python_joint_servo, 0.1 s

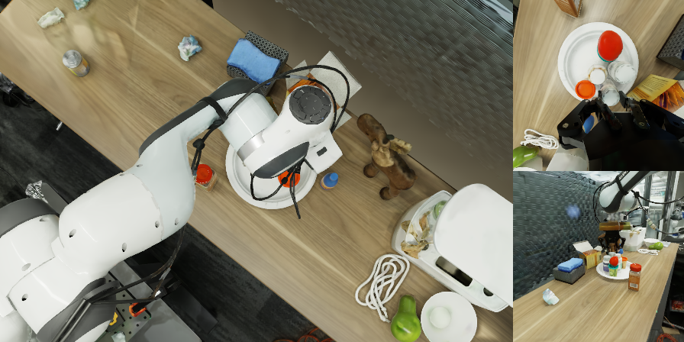R joints 1 31 -10 -94 4 124 43, 677 -81 81, -1 -1 -100, 79 61 -1, 39. Camera 451 -186 1212, 11 11 -99, 72 -69 0
arm.servo_j([0.025, 0.543, -0.168, -1.638, 0.074, 2.166, 0.744])
arm.gripper.move(0.039)

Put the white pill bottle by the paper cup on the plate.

arm.servo_j([0.023, 0.540, -0.164, -1.648, 0.081, 2.177, 0.741])
arm.gripper.move(0.059)
